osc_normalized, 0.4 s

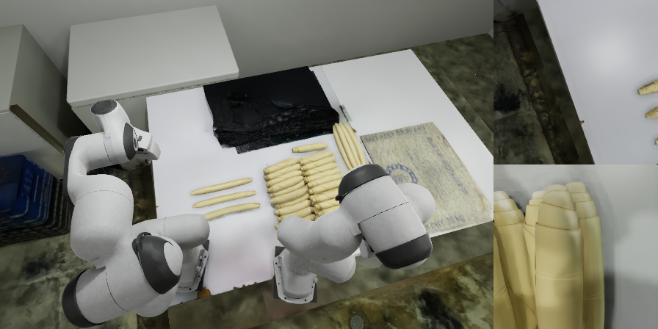R 129 -455 93, 13 30 -94, -95 -23 -20, 45. L 263 415 337, -4 3 -100, -2 -100 -3, 78. Camera -174 -14 1209, 46 2 -89, 8 -100 2

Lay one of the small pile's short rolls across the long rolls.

[0.065, 0.045, -0.116, -0.006, 0.001, 0.010, -0.18, 0.000, 0.000, 0.000, 0.000, 0.000, 0.000, -0.99]
